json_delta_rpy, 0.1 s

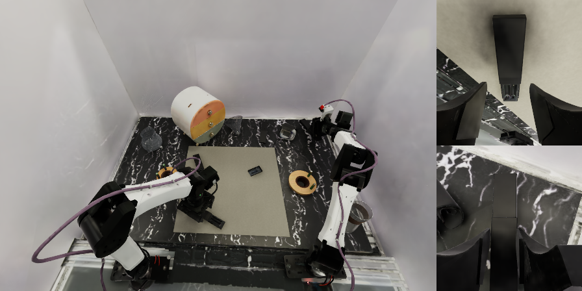R 635 -485 48, 84 28 -46, 32 -95 1, 34. L 188 87 49, 4 8 -100, 86 -51 0, 56. Camera -81 8 817, 62 2 -78, -1 -100 -3

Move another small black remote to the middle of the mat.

{"right": {"grip": 0.20}}
